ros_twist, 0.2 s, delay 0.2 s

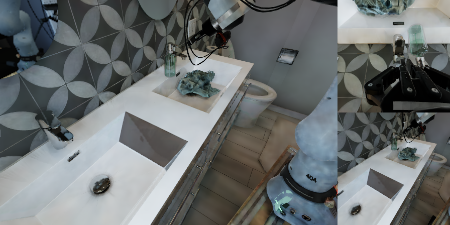R 717 -220 313, 70 18 -69, -25 97 0, 13. Camera 63 500 647, 57 -50 -65, -65 -76 0

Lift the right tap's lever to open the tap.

twist: {linear: {x: 0.036, y: -0.004, z: -0.081}, angular: {x: 0.00, y: -0.05, z: 0.03}}
gripper: {position: 0.013}
